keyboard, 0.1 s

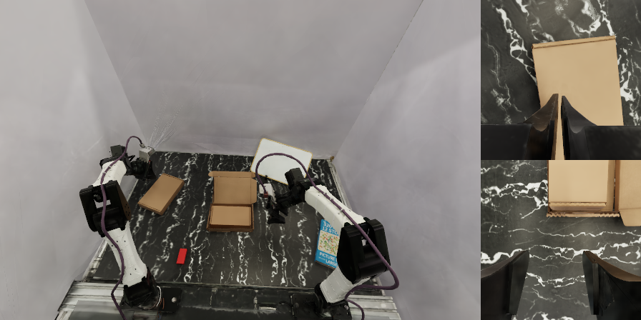R 139 752 397, -73 68 -1, 1 2 100, 65. L -410 784 610, 43 69 58, 87 -16 -47, 2. Camera 887, 2 73 68, 100 -3 0

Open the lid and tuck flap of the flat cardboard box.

L> a2 f3 w2 q1 x1
